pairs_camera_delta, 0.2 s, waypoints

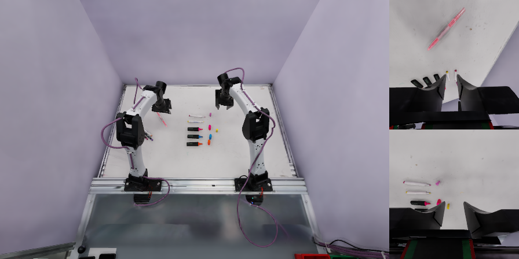R 176 -140 1037, 1 18 98, 100 -1 -1, 53. L -161 -120 1039, 0 24 97, 10 -96 24, 29. Camera 975, -1 -48 -88

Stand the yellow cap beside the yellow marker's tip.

R: position x=-3 y=+7 z=-3 rotation rx=+0.6 ry=+0.0 rz=+0.0 grip=-22 | L: grip=+1
